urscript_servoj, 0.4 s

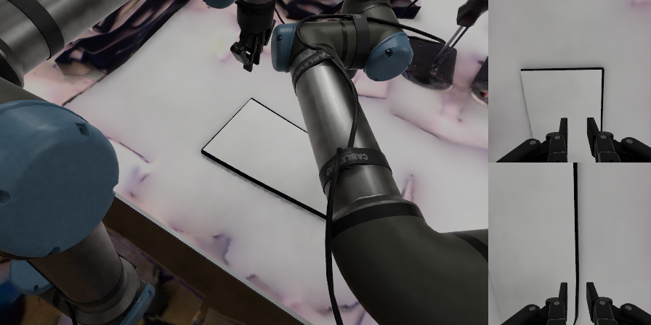R joints -52 -125 -63 -84 90 -47, 657 32 190, 0 0 -100, 100 -9 0, 24. L joints -85 -103 -83 -86 89 -81, 589 221 276, 0 0 -100, 100 -8 0, 25. Camera 102 -45 822, 41 22 -89, 53 -84 3
servoj([-0.9050, -2.1867, -1.0959, -1.4581, 1.5639, -0.8197]) # right
rq_move(184) # right
servoj([-1.4902, -1.7913, -1.4455, -1.4943, 1.5525, -1.4155]) # left
rq_move(183) # left

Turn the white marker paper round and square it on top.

servoj([-0.9071, -2.1838, -1.0919, -1.4615, 1.5630, -0.8183]) # right
rq_move(184) # left
